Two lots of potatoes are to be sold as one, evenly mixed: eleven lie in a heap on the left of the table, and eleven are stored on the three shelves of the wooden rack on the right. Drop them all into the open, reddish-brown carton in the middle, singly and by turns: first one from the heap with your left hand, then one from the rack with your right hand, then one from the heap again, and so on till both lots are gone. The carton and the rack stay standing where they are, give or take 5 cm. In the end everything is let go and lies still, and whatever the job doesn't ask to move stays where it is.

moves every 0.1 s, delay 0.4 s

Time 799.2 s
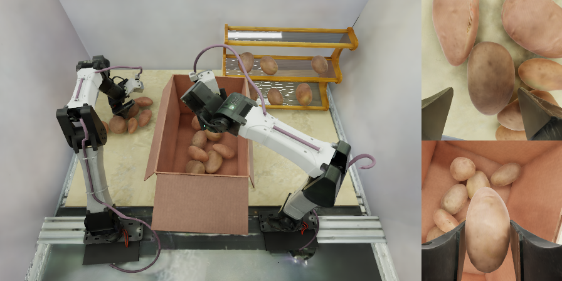C561 R500660354497569572593475527050 L405706400535593514535501406082

R507521492497502494521 L498513497497500502500
R508514495497501494500 L498513497497500502500
R511506500499500491500 L499513497497500502500
R513498504500500489500 L499512497
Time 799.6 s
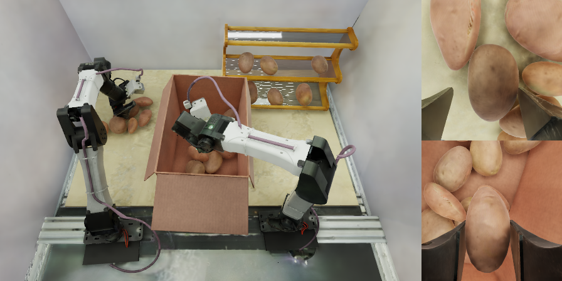C561 R500676347505575566592471526068 L405707401535593514535501406082

R509479515504499489500 L500508498498500501460
R505461525507497490500 L500508498498500501460
R504440538512496493500 L499507502500500501460
R509431545514496494500 L497505508503500501460
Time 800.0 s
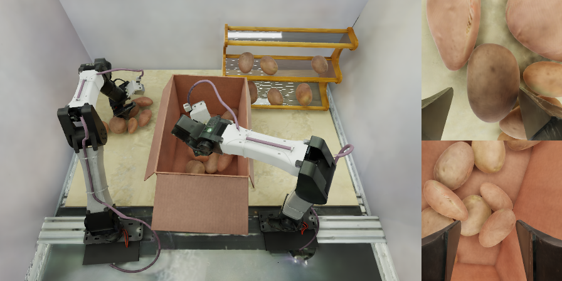C561 R500677346505575566592471526071 L405708401534593514536501407083

R522431550514497496506 L498505504501500501460
R530432552514497499506 L499506500500500500460
R545440550514497503511 L499497500
R555442548514497507507 L500489500499500499490
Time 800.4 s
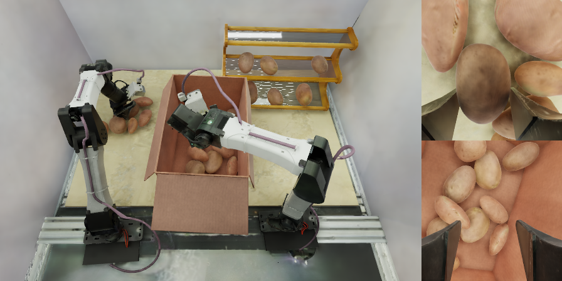C561 R496661354500567574592471526071 L405709398535593510536496407060

R564449544515496511511 L505463502504499499490
R567462542514496512506 L509436504508499498490
R568478542513495510504 L520411498512500497490
R565485544513494509500 L530390492515500495490
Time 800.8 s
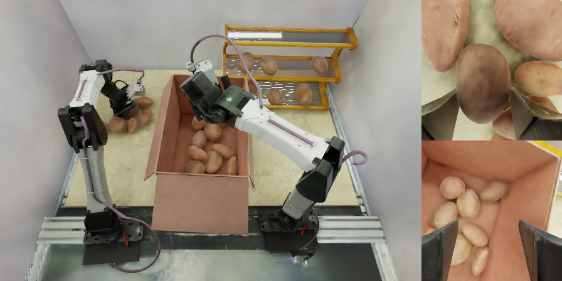C561 R505646369499557582593471521080 L405709398535593510536496407060

R564494544514494507500 L542382480515501493490
R564498543515494506500 L550376472516501491490
R564504541516493505500 L554377467517501489490
R564506540517493504500 L555383463517500487490
